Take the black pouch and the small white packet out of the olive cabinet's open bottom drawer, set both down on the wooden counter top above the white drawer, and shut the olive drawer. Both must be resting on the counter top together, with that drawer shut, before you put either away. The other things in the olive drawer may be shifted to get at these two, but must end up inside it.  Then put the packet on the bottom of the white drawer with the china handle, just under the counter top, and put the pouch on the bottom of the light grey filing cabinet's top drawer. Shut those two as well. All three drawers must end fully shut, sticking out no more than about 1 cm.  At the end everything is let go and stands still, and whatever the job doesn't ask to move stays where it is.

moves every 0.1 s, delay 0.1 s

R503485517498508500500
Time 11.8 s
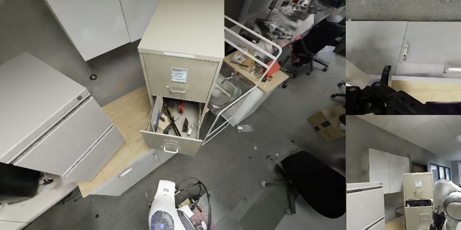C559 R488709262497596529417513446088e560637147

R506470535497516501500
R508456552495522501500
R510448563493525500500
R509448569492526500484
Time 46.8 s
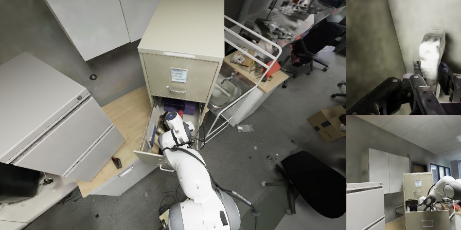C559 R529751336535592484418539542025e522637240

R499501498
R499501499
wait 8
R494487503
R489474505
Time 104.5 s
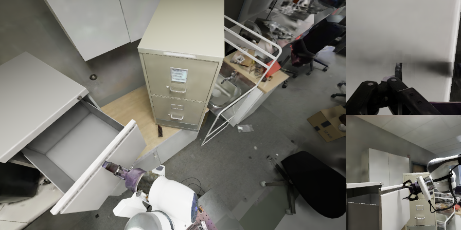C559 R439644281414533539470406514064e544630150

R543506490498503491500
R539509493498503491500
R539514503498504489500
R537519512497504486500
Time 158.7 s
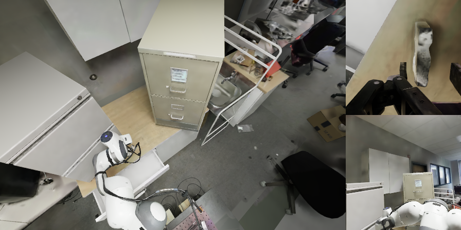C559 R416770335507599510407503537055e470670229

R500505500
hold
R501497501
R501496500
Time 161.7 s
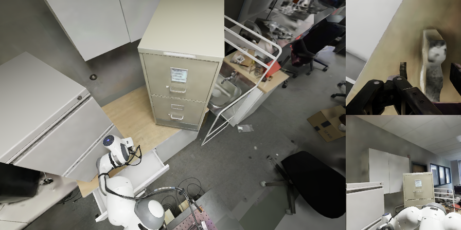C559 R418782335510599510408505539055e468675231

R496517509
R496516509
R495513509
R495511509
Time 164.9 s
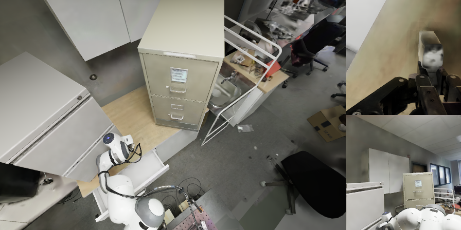C559 R418775338507599510406503535015e470674231

R534484444486493504490
R530491446487494504490e518447482
R528494443489492504490e521446480
R528494441492489505490
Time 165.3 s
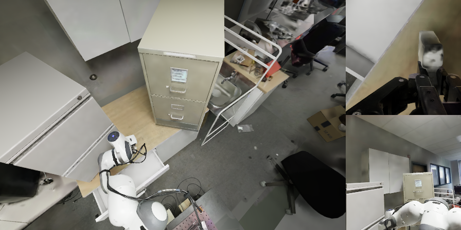C559 R425775329504600500404504528015e472664228

R530494438493487505490
R526493445495489503490
R525497443497487503490
R525503442500483503490
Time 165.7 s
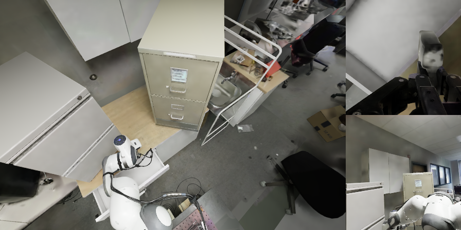C559 R430776320501600498402501518015e475657225

R524506445501484502490
R521516451503481501490
R517524458505478500490
R514531467507476499490
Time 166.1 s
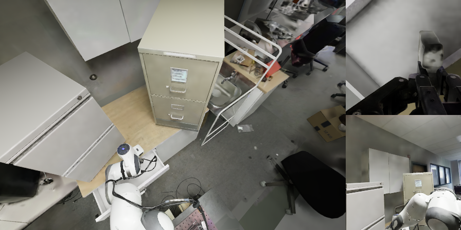C559 R433783310500600503400500497015e476652220

R512534474509475498490
R510536479509477497490
R510543481508480496490
R510550483505486496490
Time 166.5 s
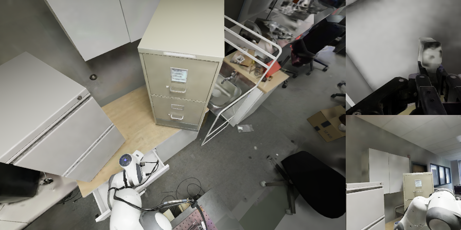C559 R434793307499599513403502476015e474655220

R509555486503491496490
R507553490502495497490
R504548494501497499490e492526519
R501541497e495524519
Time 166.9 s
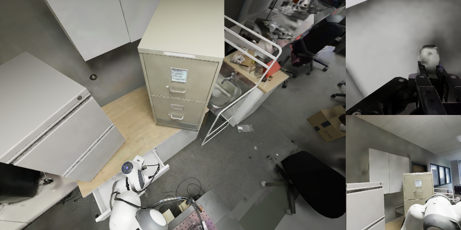C559 R436806305502599515404506472015e471661222

R499531498
R497521499
R496513498
R495509496
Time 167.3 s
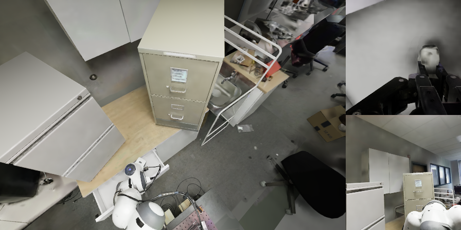C559 R437816306502599515404506472015e469668226

R496507495
R496506494
R497506494
R498509493
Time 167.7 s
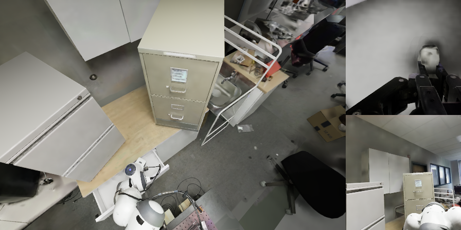C559 R437818306501599515404506472015e469670227

R498511493
R499510492
R499510492
R500510491
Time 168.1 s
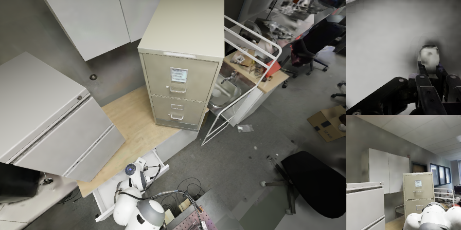C559 R436818307501599515404505472015e469670228

R500510491
R500510491
R500510491
R500510491
R500510491
R500510490499498500530
R500510490499498500530
R500510490499498500530
R500507492500498500521
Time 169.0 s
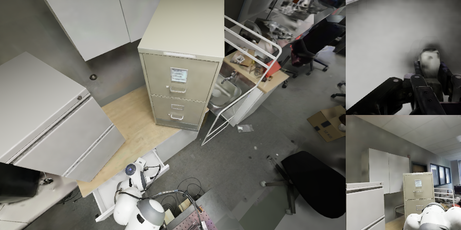C559 R436821305501599514404505471032e469671228

R499500495500499500512
R498495498
R499493499
R500493499
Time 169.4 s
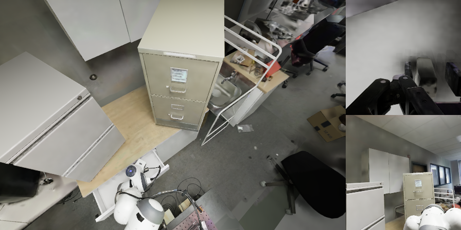C559 R436822305501599515405505470045e468673229

R501494498
R502494498
R502495498
R504497497
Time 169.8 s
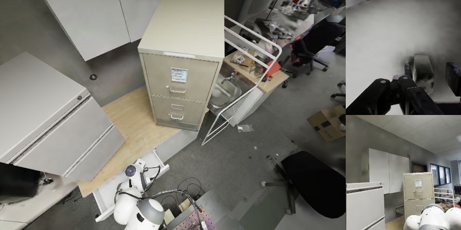C559 R435821305500599515405505470045e469672228

R505498497
R505480497
R503462497501499499500
R502445488505495500500
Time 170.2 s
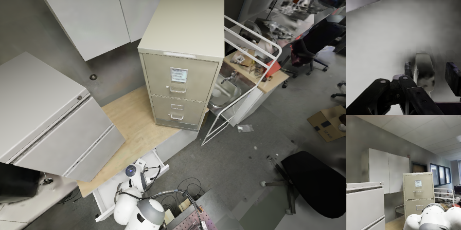C559 R436818306500599516405505471045e469668226

R501435476508491501500
R504439455510489501500
R508446440512487501500
R512463436510489501500
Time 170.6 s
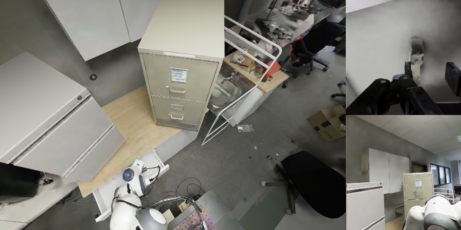C559 R435801298497597524408506462045e473656217

R514475438509490501500
R515483446507492501500
R511488465505495501500
R509493467504496502500
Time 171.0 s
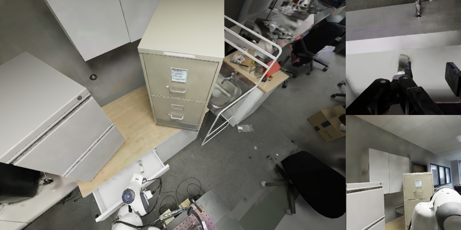C559 R439795279494595531412510453045e476646206

R506497466504496502500
R506500460504496503500
R503500468503497503500
R502507468502498503500
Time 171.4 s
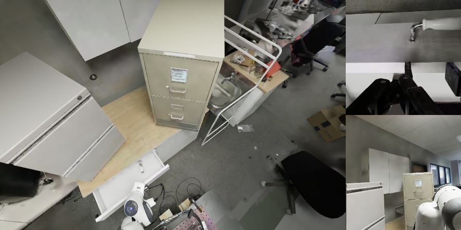C559 R442796269492594533415511448045e477644204

R502513469501498504500
R503519466501498504500
R502516476500500504500
R500526483499500503500
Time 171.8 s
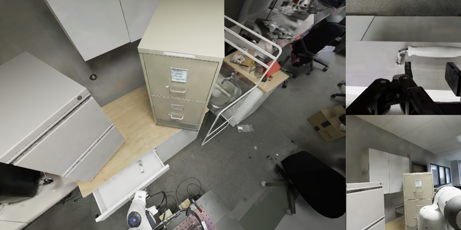C559 R444800257489594532417509444045e477646206

R497536489499499504500
R495546490498499504500
R497540495498500503500
R492545501497500503500
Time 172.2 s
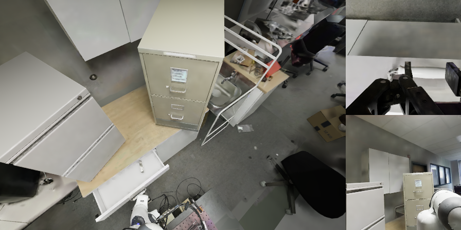C559 R445807253486595530419507442045e475650211

R484548507496500504500e480546533
R482544509496500505500e483543531
R482539514498501504500
R482532518499502504500
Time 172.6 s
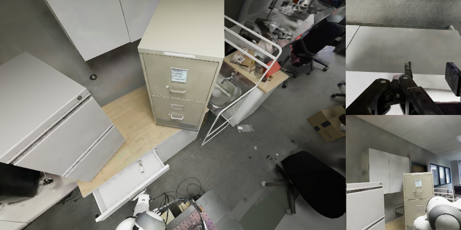C559 R443817254484595525421503439045e472658219

R478524523500502504500
R474519527501502504500
R474515529502503504500
R475514530502502503500
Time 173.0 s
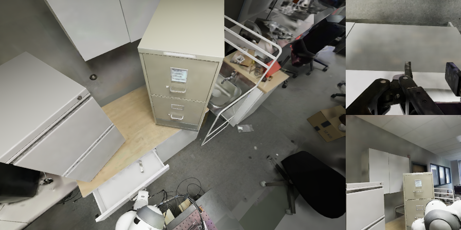C559 R438820259481595526421501439045e470662222

R477514528
R476512529
R470510538501502503500
R464508546502502503500
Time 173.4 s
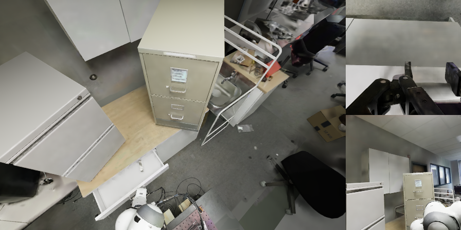C559 R435821263482595526420501440045e470664224

R459508553503501504500
R456508557504501504500
R455508559505500504500
R462508549504500504500
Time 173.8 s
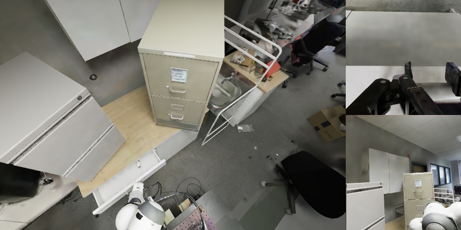C559 R427821274480594527419500441045e470666226

R462508549505499503500
R462508550505499503500
R460508552505499503500
R458508554504499503500
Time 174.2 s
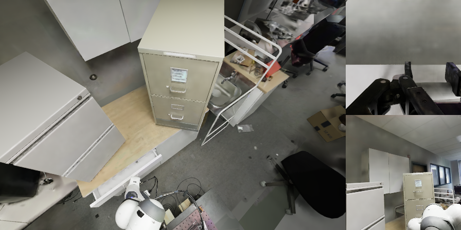C559 R419821285479593530419500441045e470670229

R458508554504499503500
R462508549504499503500
R466508544504499503500
R469508540504499503500
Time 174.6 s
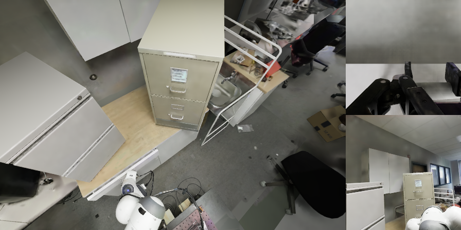C559 R412821295477592531419500441045e469674231

R471508537503499502500
R476508530503499502500
R478508528503499502500
R479508526503499502500
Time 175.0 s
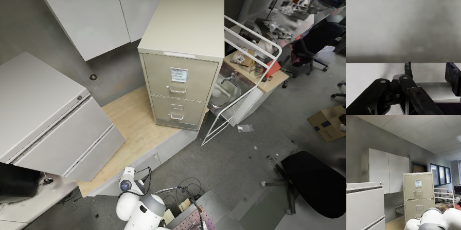C559 R408821301476592532419500441045e469677233

R481508524503499502500
R483508521503499501500
R483508520503499501500
R483507520503499501500
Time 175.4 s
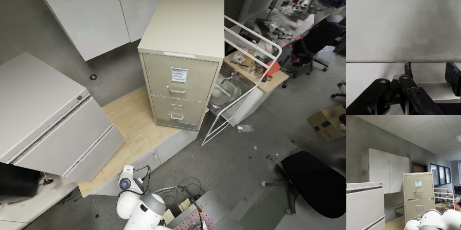C559 R406822303476592532419500441045e469679233

R482506522503499502500
R481505524504499502500
R481503525504499503500
R481502524504499503500
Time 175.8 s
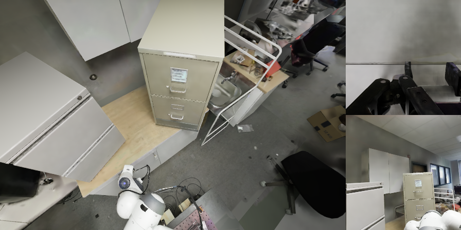C559 R406823303477592532419500441045e469680234

R481501524504499503500
R481500523504499503500
R481499523505499503500
R482499523505499503500
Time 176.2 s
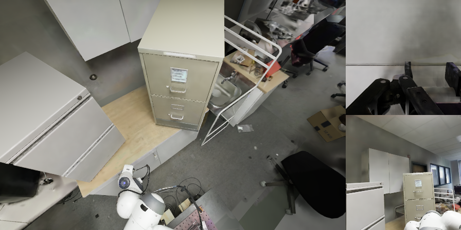C559 R406823304477592532419500441045e469681234

R482499523505499503500
R482499523505499503500
R482499523505499503500
R491498512505499503500
R500497500505499503500
R503497497505499503500
R511493485504499502500
R520490474
R520491472
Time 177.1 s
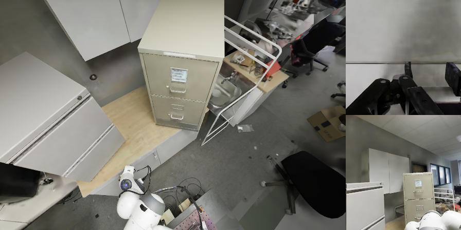C559 R407822302474590535420500440045e469679233

R522478470498500498514
R523466470496501497514
R523451471494501496527
R525441469493501495518
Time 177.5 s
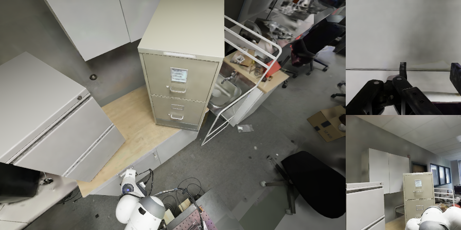C559 R412815295475591533420500440059e471669229

R526436467492501494530
R528433466491501493524
R523452473493500494515
R517472481496500496507
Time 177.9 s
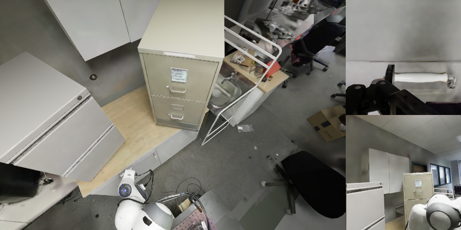C559 R417797287479594527420499440088e478653224

R512490489498500497500
R508502494
R505506498
R502505500
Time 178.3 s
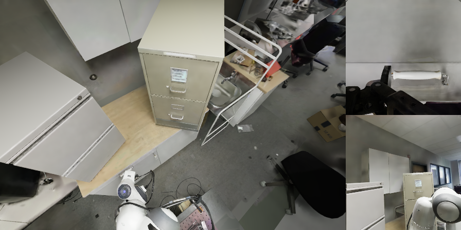C559 R420793284481595525420499440088e482647221

R499504501
R498503501
R497503502
R497503502
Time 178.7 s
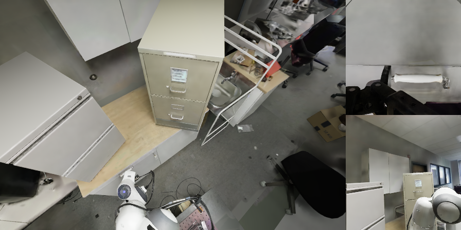C559 R421794284482595525420500440088e481647220

R497503503
R497502503
R497501502
R498501502
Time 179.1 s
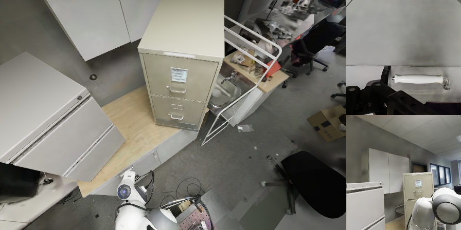C559 R421794284482595525420501440088e481647220

R498500501
hold
hold
hold
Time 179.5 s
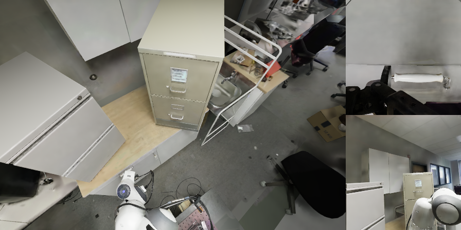C559 R420794285482595525420500441088e481648221

hold
hold
hold
hold
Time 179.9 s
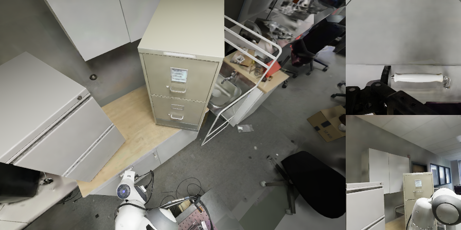C559 R420794285482595525420500441088e481648221

hold
hold
hold
hold
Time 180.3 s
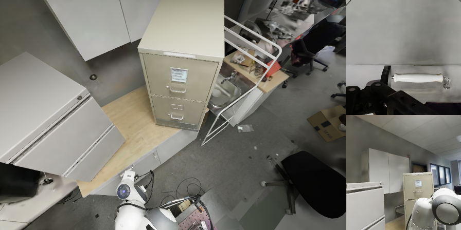C559 R420794285482595525420500440088e481648221

hold
hold
hold
hold
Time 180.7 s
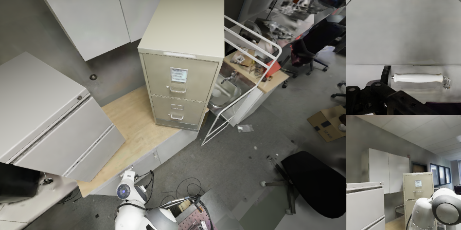C559 R420794285482595525420500440088e481648221

done
